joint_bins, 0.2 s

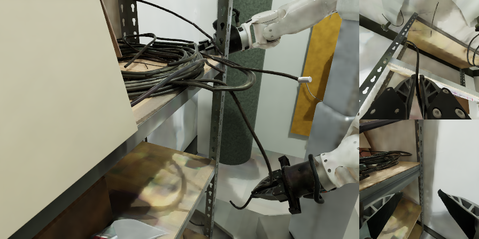R joints -124 -93 97 -99 0 -9 8, 362 -230 -34, 96 1 -29, -1 -100 -4, 78. L joints 87 -84 -22 -16 111 41 13, 238 102 -303, 74 -32 -59, 18 94 -28, 6. Camera 471 585 170, -8 -88 -46, -100 9 -1

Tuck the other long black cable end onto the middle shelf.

128 128 128 128 128 128 128 255 150 173 127 39 125 112 105 0
